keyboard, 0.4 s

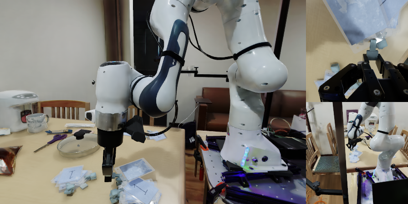R -136 336 421, -10 99 1, 16 3 -99, 21. Camera 417, 0 23 97, 100 -1 0

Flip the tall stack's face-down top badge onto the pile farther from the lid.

> d21 r4 w36 i2 q27 l2 x21
